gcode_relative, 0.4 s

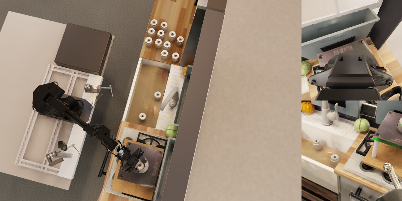R 362 -151 202, 62 -28 -74, -40 -92 1, 34. Camera 399 -114 1241, -5 20 -98, 97 24 0

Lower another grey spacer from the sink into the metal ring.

G91 G1 X-0.3 Y-0.6 Z-12.2 A-0.5 B-1.1 C-0.1 S0.0
